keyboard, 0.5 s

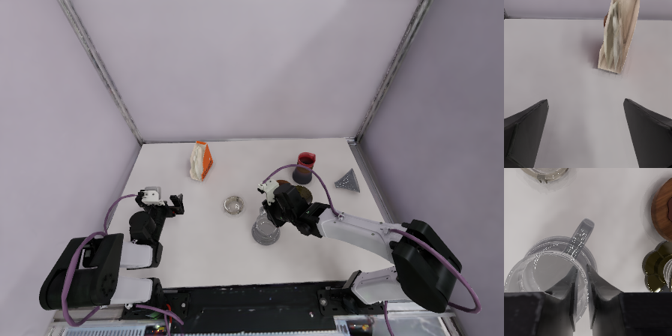R 61 724 385, -48 70 54, 75 1 66, 9. L -321 695 454, 1 4 100, 100 -3 -1, 86. Camera 808, -1 76 65, 100 1 0

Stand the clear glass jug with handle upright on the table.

R> x9
